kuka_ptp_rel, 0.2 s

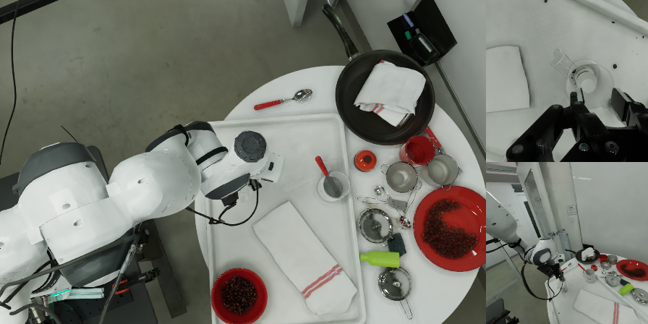R joints -2 36 6 -122 -9 157 6, 548 47 162, -2 0 -100, -9 100 0, 36. Camera 465 -135 1461, 7 16 -98, 93 -38 0

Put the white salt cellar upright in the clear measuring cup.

PTP_REL {A1 0.15, A2 -0.04, A3 -0.11, A4 0.05, A5 0.20, A6 -0.04, A7 -0.14}
GRIP(36.2)
